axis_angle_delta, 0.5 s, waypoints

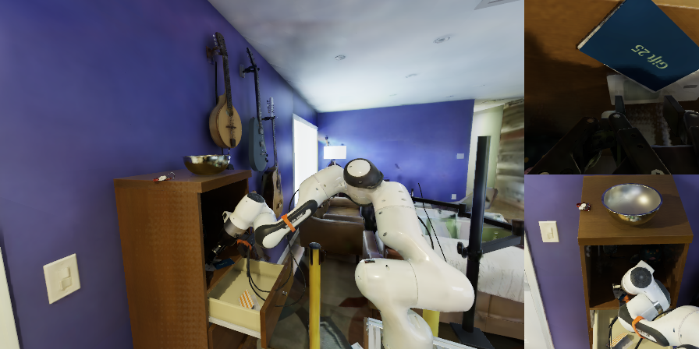R 684 -41 241, 61 12 -79, -18 98 1, 41. Camera 113 620 695, 43 -89 -12, -90 -43 -4

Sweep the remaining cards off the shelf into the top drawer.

position: 3.2 0.7 -0.3; rotation: -0.22 -0.29 0.93 2.2; gripper: 3.8
